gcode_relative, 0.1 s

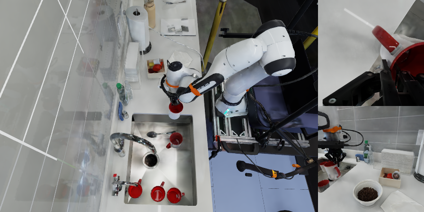R 370 66 122, -3 6 -100, -53 84 7, 7. Camera 419 673 1262, 3 -45 -89, -100 -7 0

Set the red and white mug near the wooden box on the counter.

G91 G1 X-10.2 Y-9.5 Z-0.5 A0.1 B0.0 C1.8 S0.2
